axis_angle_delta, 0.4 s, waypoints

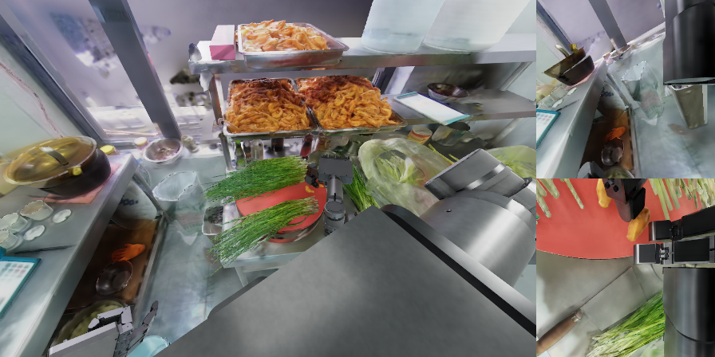R 358 -517 142, -3 8 -100, 4 100 8, 18, tips -108 -54 140, -112 -80 135, -78 -87 136, -52 -80 42, -35 -101 41. L 336 389 59, 90 24 -36, 25 -97 -3, 168, tips -105 4 160, -204 186 113, -181 211 113, -46 83 41, -28 103 40. Base. Head -32 48. Camera 27 -31 776, 57 -36 -74, -53 -85 0

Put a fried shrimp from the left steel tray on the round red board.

right position: 0.0 0.0 0.0; rotation: -0.51 -0.56 0.65 0.2; gripper: 2.3; thumb: 0.0 0.0 0.0; index: -0.1 -0.1 0.2; middle: -0.5 -0.6 0.3; ring: 0.0 0.0 0.0; little: 0.0 0.0 -0.1
left position: 0.0 0.0 0.0; rotation: 0.06 -0.08 -0.99 0.1; thumb: 0.0 0.0 0.0; index: 0.0 0.0 0.1; middle: 0.0 0.0 0.0; ring: 0.0 0.0 0.0; little: 0.0 0.0 0.0
head: 0.1 0.0
